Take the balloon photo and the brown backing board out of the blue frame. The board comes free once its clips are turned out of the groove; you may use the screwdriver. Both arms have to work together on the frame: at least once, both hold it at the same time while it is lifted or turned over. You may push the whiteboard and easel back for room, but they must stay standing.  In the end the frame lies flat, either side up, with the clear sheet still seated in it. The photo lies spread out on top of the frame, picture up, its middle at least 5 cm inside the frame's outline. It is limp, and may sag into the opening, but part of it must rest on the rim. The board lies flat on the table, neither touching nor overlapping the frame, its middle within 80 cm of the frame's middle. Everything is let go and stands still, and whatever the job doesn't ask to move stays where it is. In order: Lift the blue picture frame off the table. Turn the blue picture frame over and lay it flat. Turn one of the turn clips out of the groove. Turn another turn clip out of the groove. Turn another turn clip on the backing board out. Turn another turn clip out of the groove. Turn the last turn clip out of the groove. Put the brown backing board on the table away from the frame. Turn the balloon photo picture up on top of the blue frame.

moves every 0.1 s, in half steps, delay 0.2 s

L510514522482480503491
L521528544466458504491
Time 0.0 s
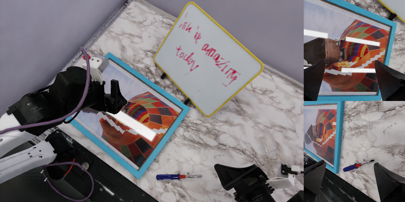C571 R561654244484561578565566462089 L476652304552565556585465462089

L530538564451440507485
L535534578449428507490
L530526581450422506484
L525514580453418503490
L526518579452418504485
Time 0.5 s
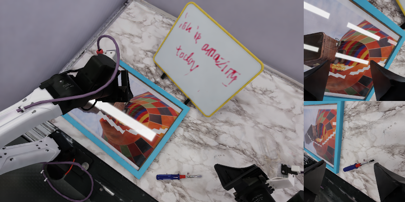C571 R561654244484561578565566462089 L481662311534582546594467491070

L523528574447418508491
L518534568445418509484
L518534561442418508490
L517536552441420510484
L515540546439420511490
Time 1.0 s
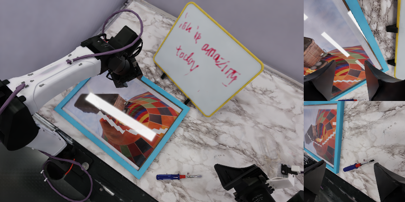C571 R561654244484561578565566462089 L489668327511595529587477543049

L514562537451438510492
L511580529462454509500
L500558510476472507500
L498526504485484503500
L496494505494490499500
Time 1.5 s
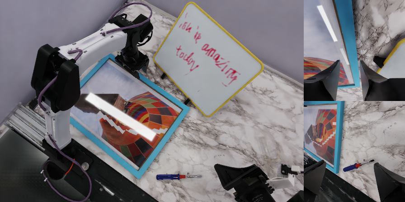C571 R561654244484561578565566462089 L495682337500600504566497575035

L496482508499492498500
L493484507498492501500
L490484507498494501500
L492486506
L490494500
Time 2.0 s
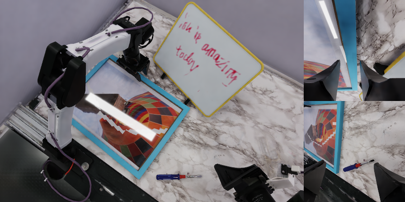C571 R561654244484561578565566462089 L495684338500600501563500578035

L494498495
L498500494
hold
hold
hold
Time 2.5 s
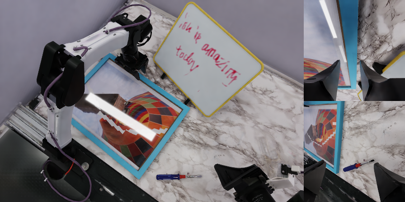C571 R561654244484561578565566462089 L494683338499600499561501579035

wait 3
L502508499
L503514498
L503522498
L503528498
L500528497
L498532494
L499534496
L500534493
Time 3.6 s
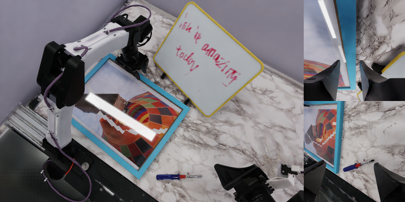C571 R561654244484561578565566462089 L494684339499600501561500579035

L501536494
L502540496
L499540496
L498536494
L497530492
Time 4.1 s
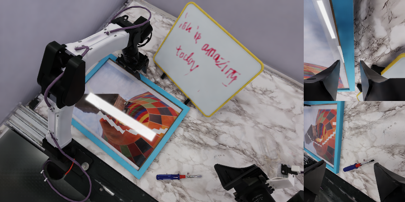C571 R561654244484561578565566462089 L495685339500600501561499579035

L499526491
L498526490
L498526490
L496524491
L497516495
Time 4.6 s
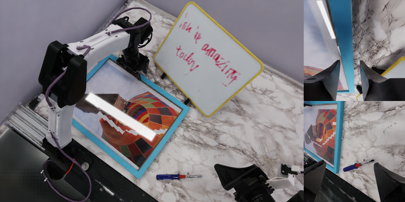C571 R561654244484561578565566462089 L495687339500600501561499579035

L499508498
L499506498
L498506497
L498506497
L498506497
R497484510506500505500 L498506497498500501465
R495468521510500510500 L498506497498500501465
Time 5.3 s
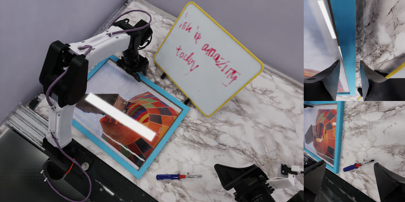C571 R561654244484561578565566462089 L494689339499600500561500579035

R492454530514500517494 L498506501500500500478
R489438540519498521494 L497506500501502502481
R490424546524496520492 L494500495501502502481
R491414550527496521500 L492494489503502500481
R488412550527494521494 L490472490507502495490
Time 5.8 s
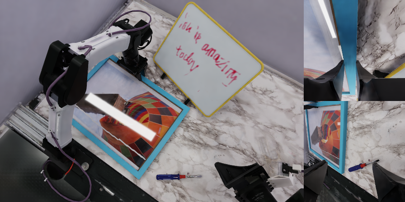C571 R560652246481559579559571461083 L494689338499600499561501579020

R486414549527492521500 L491450491511502492490
R485416545524490520494 L493420493520502486490
R484418543523488518500 L497392495526502482490
R484428536520490515500 L502384503530502479490
R484434533519490513500 L508362511536502475490
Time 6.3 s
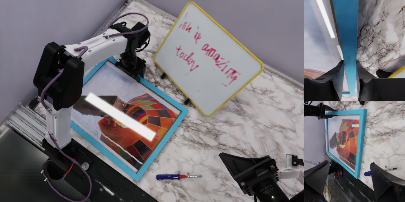C571 R560643253475549584549581468074 L492688336501600501560499580020

R485438530519488513500 L509356509539502473490
R486434532518488512500 L504356502538500471490
R484432533518488512494 L502350499541500469490
R483430531518488512494 L503346498541500469490
R483432531519486513495 L501352494540500470490
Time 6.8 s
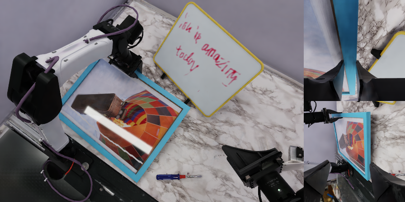C571 R559636258469542585542587473072 L492673335511598515559481578020

R485432530519486513500 L503354493541498469490
R485434530516486513500 L501356487541498469490
R483432529518486512500 L500360486541498469490
R482430527518484512494 L501352487543498467490
R482432527518484512494 L501350487544498465490
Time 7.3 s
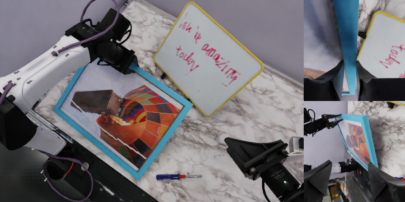C571 R557629263462535586535591478067 L490655332523592532555460573020

R484434526515484511495 L501354487544498465490
R482434527515484511500 L499354484545498464490
R482432527515482511500 L499350481547498462490
R482436523515484511500 L500356483545498464490
R482434523515482511494 L497348482547498460490
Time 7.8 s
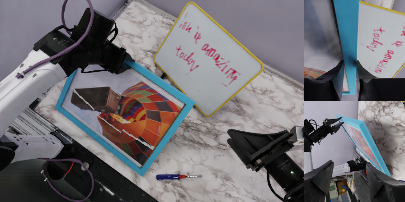C571 R556622267456529585528594483061 L488639328533581548549442565020

R480434524515482511494 L496344481551498457490
R482436523516482509495 L496354483547498460490
R482434523517482510500 L494346477552498456490
R480432524515480511500 L493340476557498453490
R482440520514482510500 L495354482552498456490
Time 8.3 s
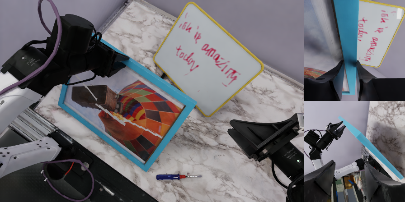C571 R555615272449522583521597487055 L485626323542568560541427554020

R482436523514480510494 L490346478556498451490
R480434521514478510494 L484340477561498448490
R457438533511468512492 L482348474564498445490
R458452524511472509500 L486356480556498451490
R438464526507466510500 L486356483558498450490
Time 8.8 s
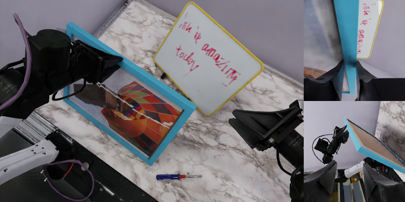C571 R554608277441515579515599492049 L482618317549552570532414541020

R447474518506472508500 L489364495552496456490
R436468527506468508500 L486372488554498455490
R426468534507464510500 L481372479557498453490
R435468529506466508500 L480376482555498457490
R429470530507464510494 L480380485552498459490
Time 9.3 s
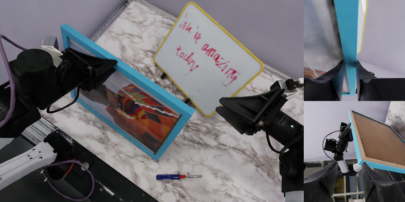C571 R544605283428511569509599493045 L480615313555536576521407529020

R426472530507462510494 L483388490548496464490
R436470523507468507495 L488392494545496466490
R427472522507466507500 L488398494540498470490
R433474515506468508500 L489404495535498473490
R434474517507468507500 L489408498533498474490
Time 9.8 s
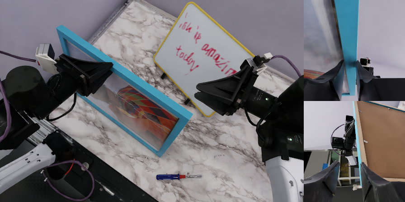C571 R531604291416507553504600493040 L478613310558522579513402518020

R451478510508476504500 L491408494532498475490
R460482506507478503494 L491408494530498477490
R467480501507482503494 L490408492530498477490
R465480502508482501495 L488408496530496477490
R464486501507482503500 L488408496528496478490
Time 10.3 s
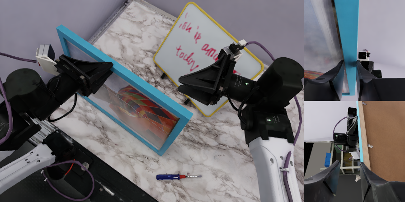C571 R521602295409504541501600493036 L478613310558519579511402516020

R466488500507484503500 L488408496528498478490
R471488501507486503500 L490412497527498479490
R476486500507486503500 L495416496525500480490
R476482500508486501500 L498424497522500480490
R476484500508486501500 L500432497516502481490
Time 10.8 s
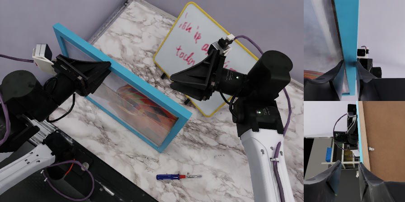C571 R516602296406502535500600493033 L477611310557515580510401512020

R481486497507490500500 L499442496513502484490
R485488496506492501500 L499454496511502488490
R491488494506494501500 L500468497506500491490
R491488494506494501500 L502486499
R491490494507494500500
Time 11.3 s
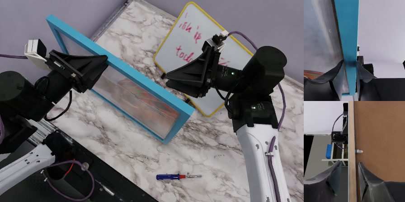C571 R514602297405501531499600493033 L477602310558505581503400504020

R491490494507494500500 L500506500
R492492496506496498500 L501508502
R495492496504496499500 L501508502
R497496500 L502508499
L501508502
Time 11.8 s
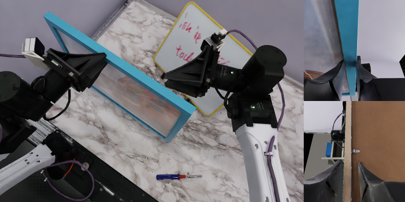C571 R513600296404501529499600495033 L476601310558503582501400502020

R501506502 L501508502
R501506502 L501508502
L500508500
L500508500
L500508500
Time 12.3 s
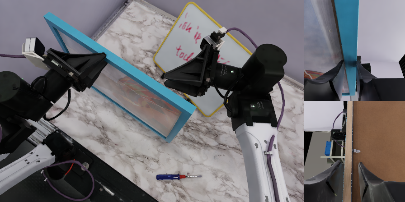C571 R513600296404500528499600496033 L477600310558503582501400503020

L500508500
L500506500
L500504500
hold
hold
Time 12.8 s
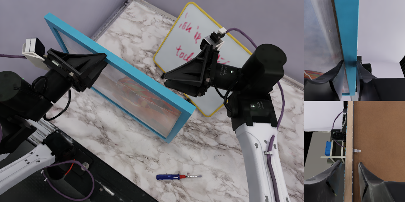C571 R513600296404501528499600496033 L476601310558504582502400503020

hold
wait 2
R491500491493502505500
R484500484487504509500
R483498483487504509500
R481476477495504506500
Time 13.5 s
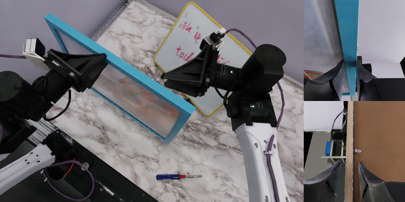C571 R513602296404501528499600493033 L476601310558504582502400504020

R484450470508504504500
R486444466511504502500
R486450463511504502500
R485458469508504501500
R485468471507504503500
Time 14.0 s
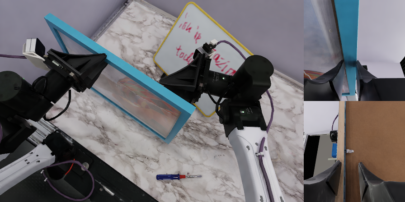C571 R510605294404500529496599486033 L476601310558504582502400504020

R488470476506504501500
R488470476507502500500
R490466478508500501500
R491466477508500501500
R491466477508500501500
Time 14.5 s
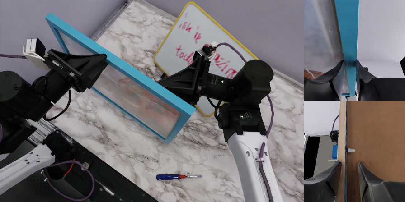C571 R509604293405500531495599485033 L477601310558504581502400504020

R491466477508500501500
R491466480510498500500
R492472481510498500500
R495484489
hold
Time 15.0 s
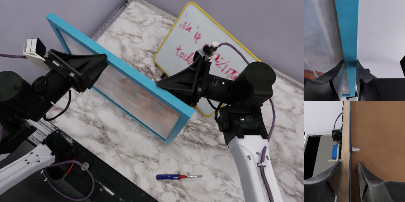C571 R508601291405499531495599488033 L477601310558504581502400504020

R502508503
R502510503
R502510503
R502510503
R502510503
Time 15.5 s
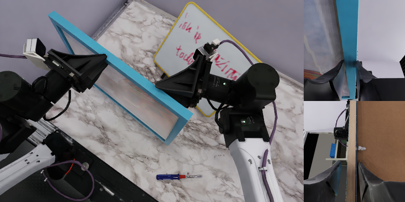C571 R508598290405498531495600492033 L477601310558504581501400504020

R502510503
R502510503
R502510503
R502510503
R502508503
R502508503
R502508503
R501508504
R501508504
R502508506
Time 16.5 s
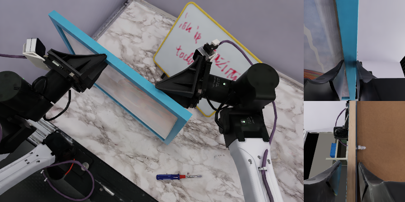C571 R508599290405498531495599491033 L477601310558504581502400504020

R502506506
R501506504
R501504504
R501502504 L503500498
R501502504 L503500498
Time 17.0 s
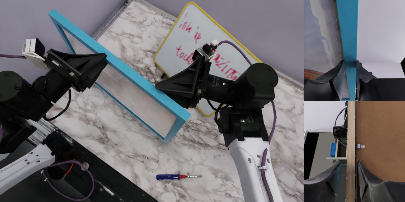C571 R508599290405498530495599491033 L476601310557504582502400503020

L503500498
R501504504502508496467
R501508504508516494467
R502506503510516493479 L502500496
R501500502508514494487 L502498496
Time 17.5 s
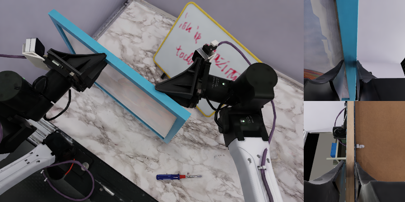C571 R508600290405499530495599490018 L476602311557504582502400504020

R502490503513508494486 L504490495508502494490
R505488504514506492486 L505488497510500490490
R507490507519502489490 L506492498517498486490
R508490511524500486490 L506492501522494482490
R510496518527496483490 L505500504525490480490
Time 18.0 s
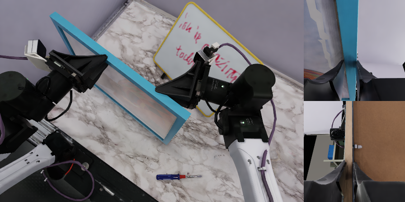C571 R508603290405500532498600492014 L477604311556505583503400504020

R513510522526494482490 L503512505526488482490
R513524522526494482490 L505526507526488482490
R511530519525494483490 L505530507526490484490
R508520514520498486490 L504518502522492487490
R505512511518498487490 L503510500519494489490
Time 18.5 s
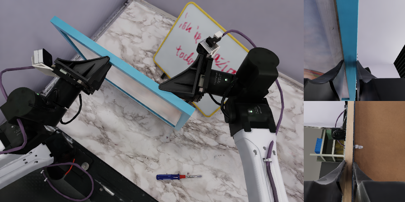C571 R510604293404504527506600506014 L478607311551489585492401491020

R504506509516500489490 L500504497518494490490
R504510509515500490490 L502506499516496491490
R504514509512500489490 L502514499514496492490
R503512508509502491490 L502510499511498495490
R503510508509502491490 L502508499511498495490
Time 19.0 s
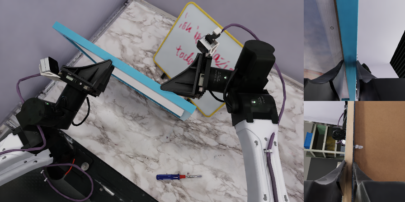C571 R511608294403507524511598515014 L478611312546478586487402482020

R503510505509502491490 L500508497509498496490
R503510508507502493490 L500508497509498496490
R502508506505502494490 L499506498508498497490
R502506506505502497490 L499504498506498498490
R501502504505504497490 L499498498506500498490
